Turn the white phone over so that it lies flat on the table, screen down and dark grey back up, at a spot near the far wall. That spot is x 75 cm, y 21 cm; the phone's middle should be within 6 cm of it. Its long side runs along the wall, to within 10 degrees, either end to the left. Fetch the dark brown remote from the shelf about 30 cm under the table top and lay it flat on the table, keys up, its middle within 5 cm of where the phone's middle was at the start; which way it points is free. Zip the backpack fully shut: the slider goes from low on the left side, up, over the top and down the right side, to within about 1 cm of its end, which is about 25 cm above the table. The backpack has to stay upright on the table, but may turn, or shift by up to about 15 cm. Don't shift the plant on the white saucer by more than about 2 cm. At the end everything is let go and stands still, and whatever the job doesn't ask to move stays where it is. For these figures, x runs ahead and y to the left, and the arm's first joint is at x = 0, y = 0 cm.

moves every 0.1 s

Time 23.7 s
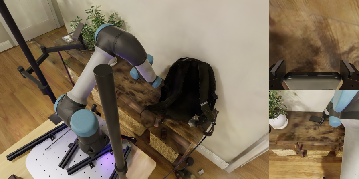C549 R518753501488595530408501461069

R506509506494494498490
R505509506494494499490
R505509505495494498490
R506510506495493498490
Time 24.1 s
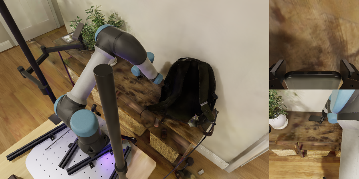C549 R520754504489597523411501454069

R505509505496494498490
R505509505495494499490
R505510506495494499490
R505510506495494498490
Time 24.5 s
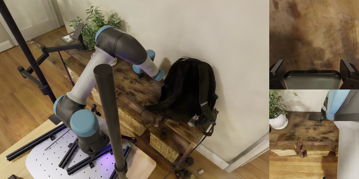C549 R523755507490598518415501448069

R504510504496494498490
R504509504496494498490
R505510505496493498490
R504509505496494498490
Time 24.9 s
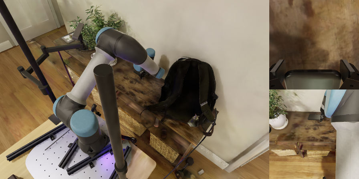C549 R525757509492599512419501441069

R504509504497495499490
R503509504497495499490
R503509503497495499490
R501508502497497499490
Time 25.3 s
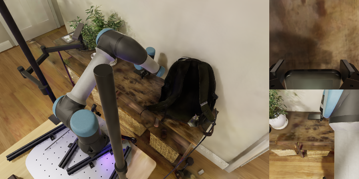C549 R527758511494599509423501436069

R501508501498497500490
R501508501498497500490
R502508502498496500490
R502508501498497499490
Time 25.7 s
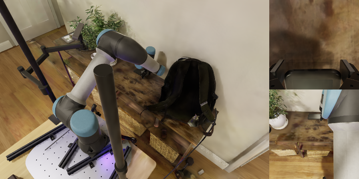C549 R528759512495600507426501433069

R501508501498497499490
R501508500498497499490
R500507500
R500507500499498500490
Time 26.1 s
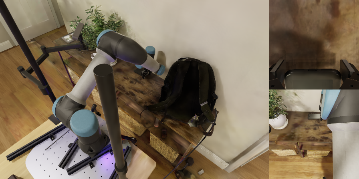C549 R529759513496600506428501430069

R500507500
R501508500499498500490
R500507499498498500490
R500507500498498500490
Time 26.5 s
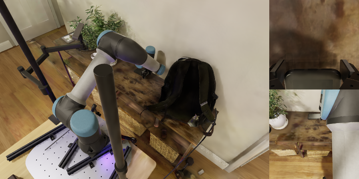C549 R529759514496600505430501429068

R500507499498498500490
R501508500
R501507499499498500490
R500507500499498500490
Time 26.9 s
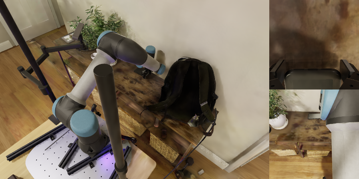C549 R530760515497600504432501427068

R500507500498497500490
R500508500
R500507499
R499507498
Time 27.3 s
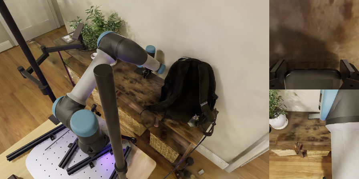C549 R531760515497600503433500426068

R499506498
R499506498
R499506498
R499504498
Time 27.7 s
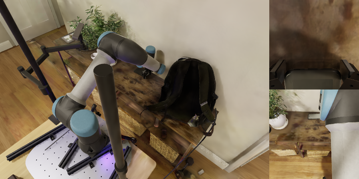C549 R530761515497600503433500426068

R499503499
R500502499
hold
hold
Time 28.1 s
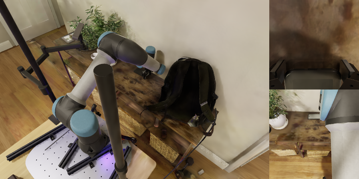C549 R530762515497600502433500426068

hold
R500500499500500499516
R500500499500500499516
R500500500500500500516
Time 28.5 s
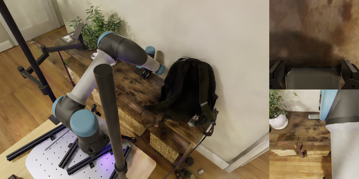C549 R530762514497600502433500426079

R500499501500500500512
hold
hold
hold
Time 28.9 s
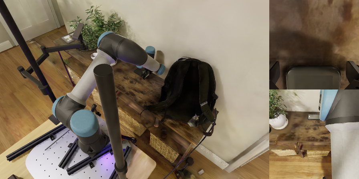C549 R530762514497600502433500426085

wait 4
R498493499
R497487498
R497483497
R498482498501499501500
R498482498
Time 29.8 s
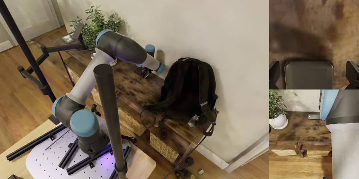C549 R529757513497600503434500425085

R499487499
R495492495500499501500
R492495492501498503500
R488495489501497504500
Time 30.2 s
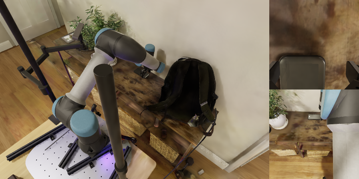C549 R527755512495600503435499424085

R489495489502497504500
R489495489502498504500
R490494489502498504500
R491494491502498503500
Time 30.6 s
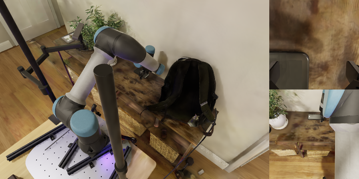C549 R522754507489599505437496422085

R491495490502497503500
R490497490502497503500
R489497489502497504500
R489497490502497504500
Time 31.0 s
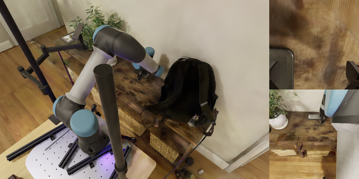C549 R518754504485599506440495420085

R490496489503498504500
R490497489503498503500
R490496489502498503500
R490497490502497503500
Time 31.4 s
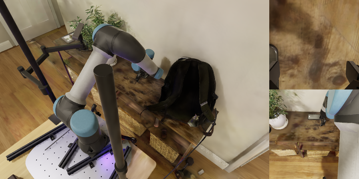C549 R513754499479597508443494418085

R494497494501498502500
R494497494502498502500
R494497494502499502500
R493497493503498502500
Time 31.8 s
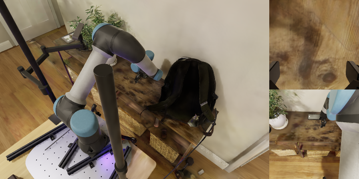C549 R510754497476597509445494417085

R494497494502498502500
R495497494502498502500
R495497494
R496497495502499501500
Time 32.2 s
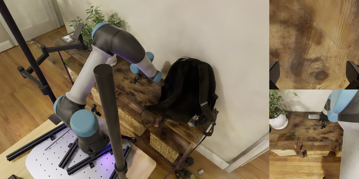C549 R508754494473596510447494416085

R496497496
R497497496501499501500
R497497497501499501500
R498497497
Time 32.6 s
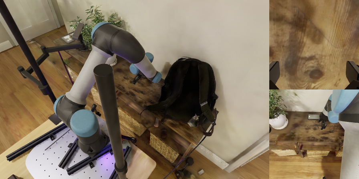C549 R506753493472595511448495415085

R498497497501499501500
R499497497
R499497498501499501500
R499498498
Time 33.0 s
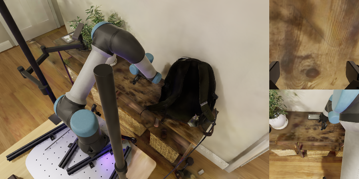C549 R505753492471595511449494414085

R499498499
R499498499501500500500
R499497499
R499497498501500501500
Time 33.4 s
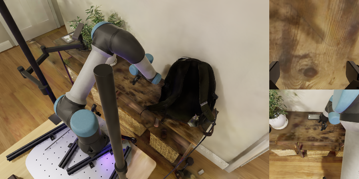C549 R505754491470595512449495414085

R499497498
R499497498
R499497499501499500500
R499497499
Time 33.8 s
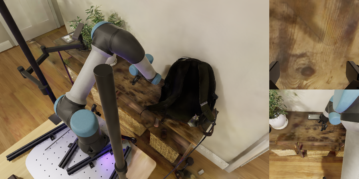C549 R504753491469594512449495414085

R499498499
R499498498501500500500
R500498499
R501497500
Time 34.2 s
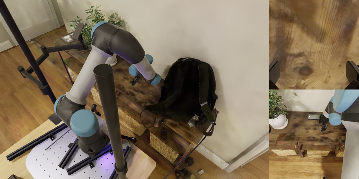C549 R503753490469594513450495414085

R502497501
R502497501
R501498501
hold
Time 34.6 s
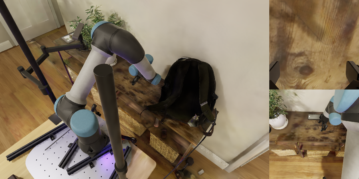C549 R503753490469594513450495414085

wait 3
R496500496502499501500
R492500492503498502500
R488500488503497503500
R488500488503497503500
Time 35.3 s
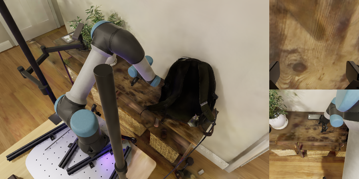C549 R500753488466593515452497412085

R488501488503498503500
R488501488503498503500
R487501488503498503500
R487501488503497503500
